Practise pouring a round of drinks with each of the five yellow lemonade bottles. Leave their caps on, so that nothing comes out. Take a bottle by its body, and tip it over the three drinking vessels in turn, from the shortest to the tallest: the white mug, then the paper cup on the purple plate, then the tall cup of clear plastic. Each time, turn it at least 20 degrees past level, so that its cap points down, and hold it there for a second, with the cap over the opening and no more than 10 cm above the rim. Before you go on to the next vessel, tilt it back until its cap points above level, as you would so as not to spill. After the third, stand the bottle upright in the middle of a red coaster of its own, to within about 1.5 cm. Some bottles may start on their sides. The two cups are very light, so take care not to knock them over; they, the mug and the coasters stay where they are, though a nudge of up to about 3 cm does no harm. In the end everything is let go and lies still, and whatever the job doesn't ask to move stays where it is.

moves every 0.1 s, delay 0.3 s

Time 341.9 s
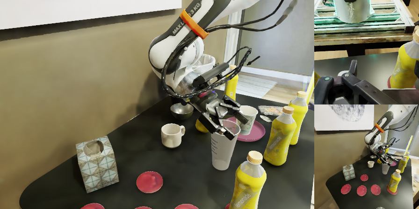C528 R559585364566547441431506428087e585477350

R533479512504513495500
R535479514504514496500
R536480514504515496500
R540479516505517496500
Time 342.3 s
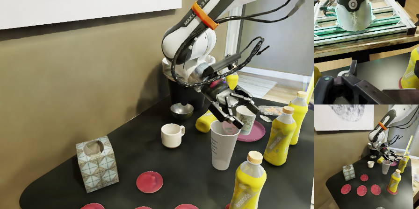C528 R567580369560546435424510436087e590473352

R533482511504514496500
R534483513504514496500
R535484514504515496500
R538484517504516496500
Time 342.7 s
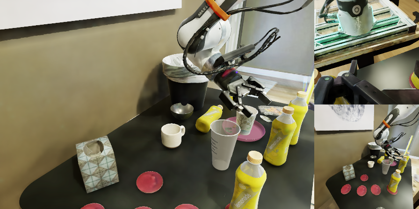C528 R576576376552547429416514448087e596470354

R532486512504514497500
R534487514504514497500
R535488515504515497500
R537489518504516497500
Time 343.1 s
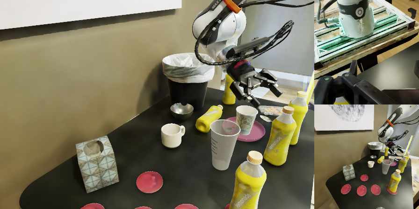C528 R585573383542549424410516460087e601467356

R531491514503514498500
R532493516503515498500
R532495517503515499500
R534496521504516500500
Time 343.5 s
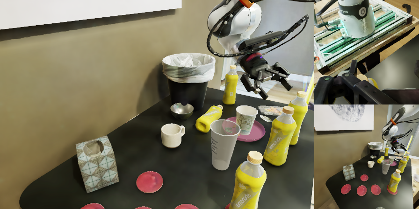C528 R595571390532551420405518473087e607466358

R526497518503514500500
R527500522504514501500
R528503525504514501500
R531506530504515502500
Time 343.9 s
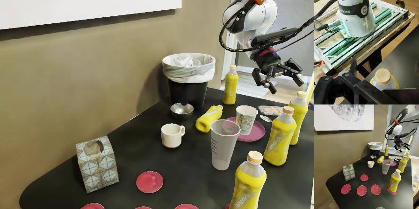C528 R605570396520552417403519488087e611466360

R526507525503512501500
R527511528502512502500
R527515530502513502500
R530519533502514502500
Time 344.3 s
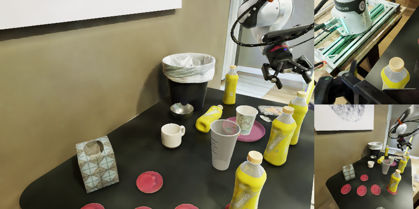C528 R613570402507555417401517503087e616466363

R526516528502511501500
R527519529501511502500
R526522530501511502500
R528525534501513503500
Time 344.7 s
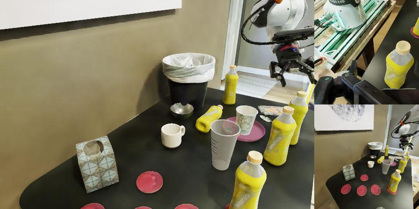C528 R621573409494556418402513516087e619469369

R524521528500510502500
R525524528500510502500
R524527528499511502500
R524530530499512503500
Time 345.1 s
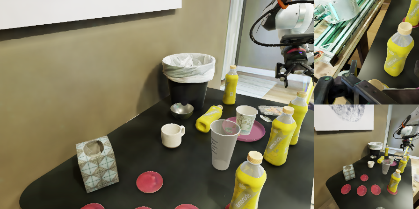C528 R628579417481557420405509529087e622474376

R520525524499509503500
R520528523498509503500
R517530523497509504500
R516532523497509504500
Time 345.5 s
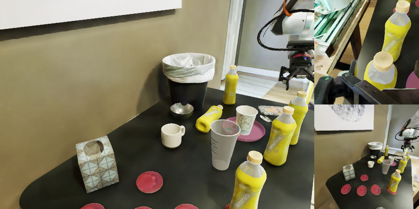C528 R635586424470558424409506540087e627482383

R514528520497507504500
R512527516497506503500
R508523514497504502500
R505519512498503502500
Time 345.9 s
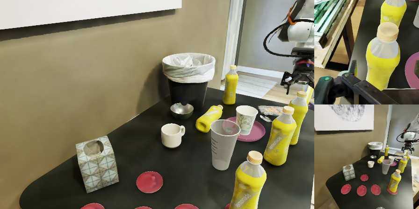C528 R640595430460556428413502550087e632491390

R503516510498502501500
R503513508498502501500
R503510507497501501500
R503509506497501500500
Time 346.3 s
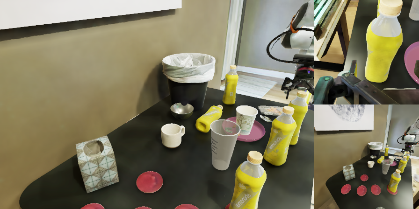C528 R643602434455555430416500554087e636498394

R503509505497502500500
R503509505498502500500
R502508504497502500500
R502505503497502500500
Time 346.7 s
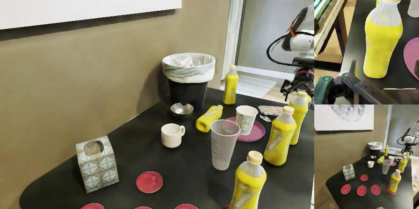C528 R643606436453554430416499555087e637502395

R501502502
hold
hold
hold
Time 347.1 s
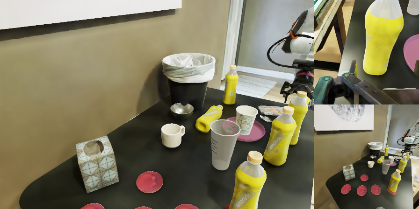C528 R644608437452554431417498556087e639505396

hold
hold
hold
hold
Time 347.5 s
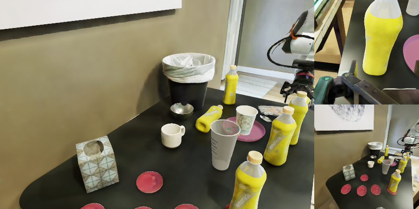C528 R644608437451553430417499556087e639506396

hold
hold
hold
R493507489
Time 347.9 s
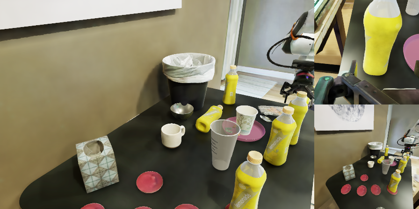C528 R644608437451552430418500557087e640507397

R485515478
R481520472
R477524467
R475523464
R477518467504500500500
R480512470504500501500
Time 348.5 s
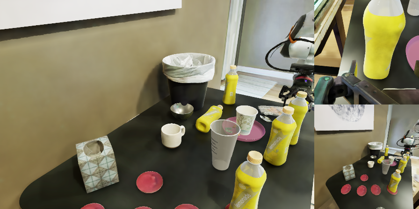C528 R641612433451550429418502557087e638506397

R485507475505500501500
R488504479505501501500
R491502483505501501500
R492500486505501501500
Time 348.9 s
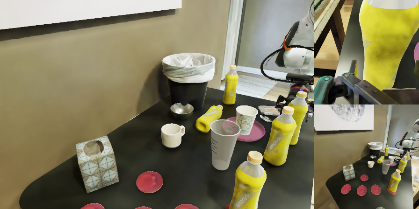C528 R635620425453550427417503556087e633505396

R494499489505500501500
R496498491504500501500
R497498493504500501460
R498498494504500501460
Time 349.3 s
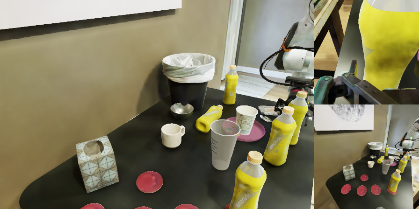C528 R633621422452550428418503557087e632503395

R498498494504500501460
R498498495504500501460
R498497494504500501460
R498498493502500500460
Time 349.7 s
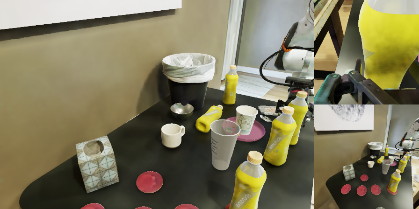C528 R633621421452550428418503557070e631502395

R498498493501500500460
R499498495500500500460
R501499498
R502499500
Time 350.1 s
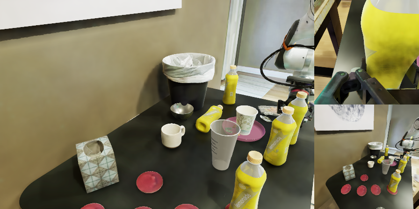C528 R632621421452553430417500556060e631500394

R503500501
R503500501
R500479502504501499490
R497457502509501498490
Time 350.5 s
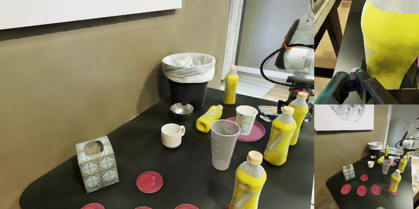C528 R632621420452553430417500556060e630498393

R488442502517502496490
R480433501522503495490
R470434497525503494490
R464438493526504493490
R459446491525505491490
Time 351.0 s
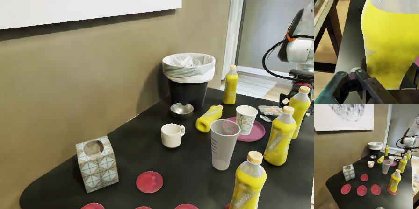C528 R632612422453560436418497557060e629489387

R458451491524506489490
R456456492523507487490
R456459495523507486490
R456464499521507485490
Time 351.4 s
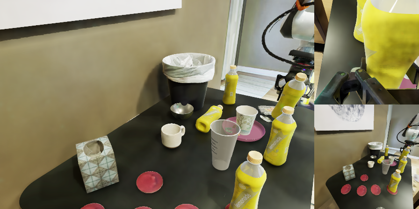C528 R622596425456578456419486557060e627466367

R456468502520506485490
R465475504515505488490
R465481508514505487490
R465486513514505485490
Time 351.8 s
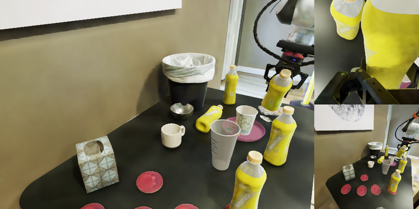C528 R608587424465591477421485559060e632454345

R470490515512505486490
R464493518512504484490
R462495520511504483490
R466496521510504484490
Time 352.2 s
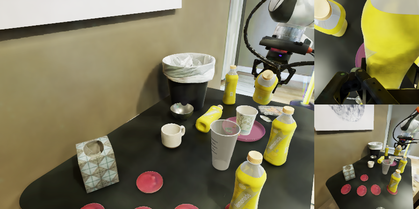C528 R597582425477597492422486560060e635451335

R463501525509504482490
R461505530509503480490
R464506532508503481490
R461510534506502480490
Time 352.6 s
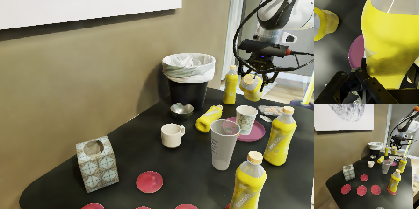C528 R586581426491600502422492562060e632451335

R460512535505501478490
R465511534504501479490
R461512535503500478490
R459514536502499477490
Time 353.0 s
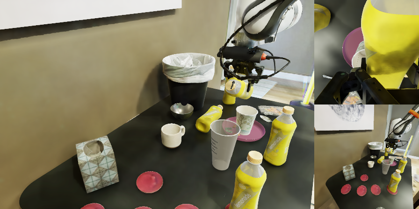C528 R576583429507599509422500563060e624453339

R463512534502499478490
R459513535502498478490
R457514535502497477490
R460513534502497478490
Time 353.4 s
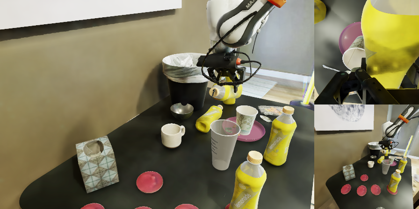C528 R566586434524596510423513562060e611459346

R456513534502497481490
R453512533503498484490
R454510532503498486490
R458509529509499484490
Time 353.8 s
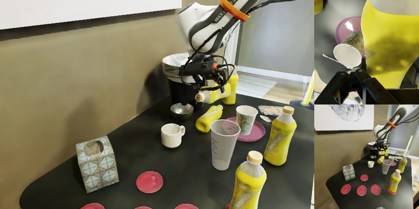C528 R556589439540591511424526560060e597468352

R463508526515500481490
R467509521520500479490
R471508518521500478490
R478506516518500482490
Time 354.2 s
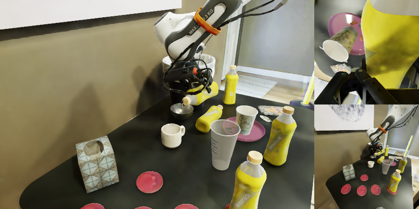C528 R544591444550585515426533559060e585480356

R482505515517501484490
R485503515516501485490
R487501514516501485490
R489501512513500488490
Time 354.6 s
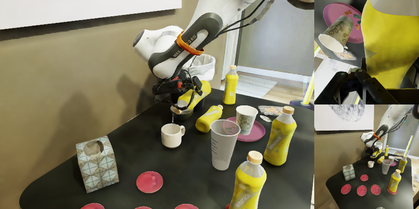C528 R537594445563573527432535564060e575492355

R489502509514500488490
R490502507514499487490
R490502506516499486490
R489502505514499488490
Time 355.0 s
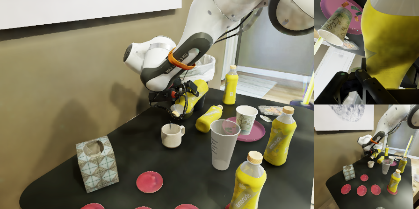C528 R535595447570563534436534569060e569500353

R491502505511499491490
R493500506508500493490
R495498508506500495490
R496497508505500496490
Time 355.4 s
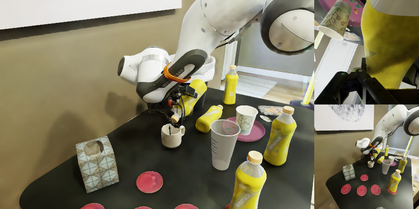C528 R533596446575553540439533572060e566507351

R496497507504500496490
R496499505503499497490
R495500504
R495500503
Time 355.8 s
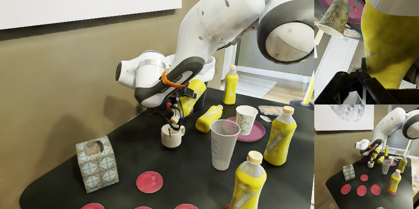C528 R533595447577549542440532573060e565510351

R497498502
R498498501
R500498500
hold
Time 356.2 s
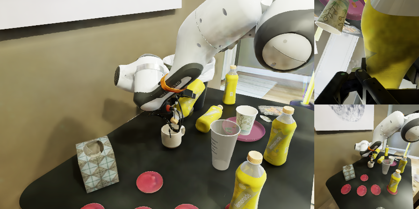C528 R532596448578546543440532573060e564513351

hold
R501500498
R501500498
R501500498
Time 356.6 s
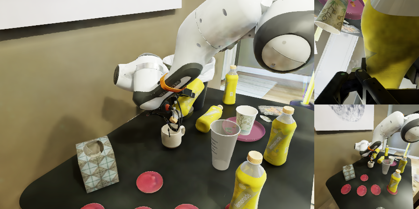C528 R531595448578546544440531574060e564514352

R501500498
R501500498
R501500498
R501500498
R501500498
R501500498
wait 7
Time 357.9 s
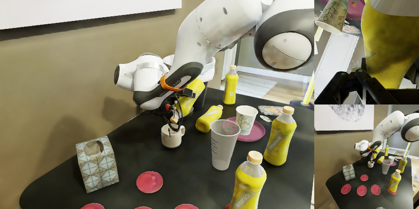C528 R532595448578546543440532574060e564513351

R499501501
R502499504494500506490
R505496508488501512490
R509493509483502517490
R513491509479504520490
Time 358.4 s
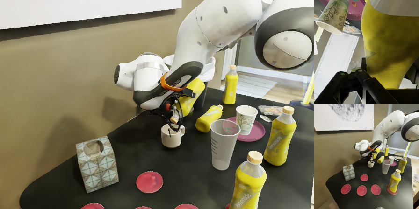C528 R532595448577546543440532573060e565512352

R516491507478504521490
R517493504477503522490
R518495502477503522490
R519496500478503521490
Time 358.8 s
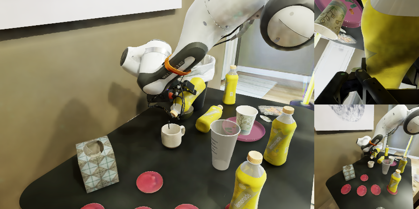C528 R533593452570562535436534569060e569504356

R528494497480500515490
R536493494481496509490
R532495491486495504490
R535495491487492501490
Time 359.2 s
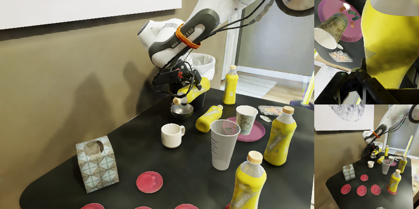C528 R539591455557580518430535562060e579493361

R537494492488489500490
R537494495489489499490
R543492502490486498490
R547490509492482497490
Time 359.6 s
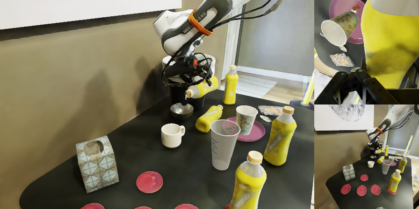C528 R549588454553584510425542551060e586485363

R539491510495484497490
R540492514497482496490
R540492518498480495490
R542493524500477494490
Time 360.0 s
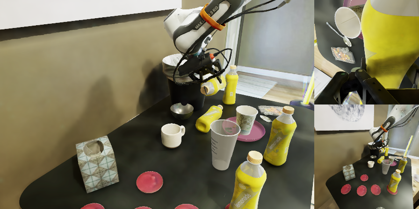C528 R561586454554583510419549534060e591479362

R543493528502476493490
R542494532504475493490
R540494534506475492490
R537495533506478492490
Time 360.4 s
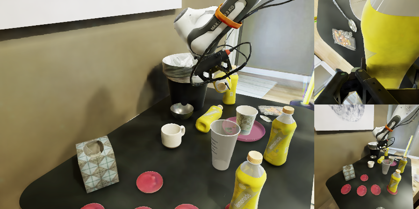C528 R571585459556581520417554514060e596474360

R533496530506481493490
R528496527506485494490
R524495522513491496490
R521494518520496499490
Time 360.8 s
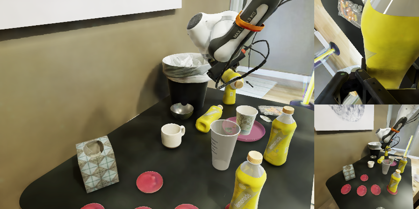C528 R581584468554575538420560496060e600470359

R518493513526500501490
R515494508528502503490
R512493504530503503490
R511492503531503504490
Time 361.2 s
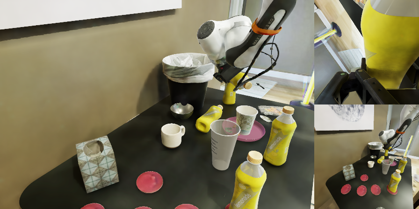C528 R587585473552567553424565493060e601469358

R509492502529503504490
R509491503527503503490
R509490505525503502490
R507489510519503500490
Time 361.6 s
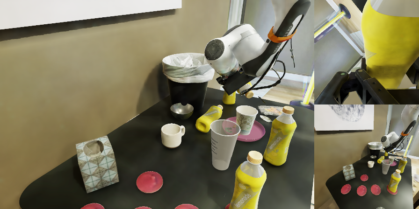C528 R589586472550552569422562509060e599468355

R506489513514503500490
R505488516510503499490
R505487518508503499490
R506487518507502499490
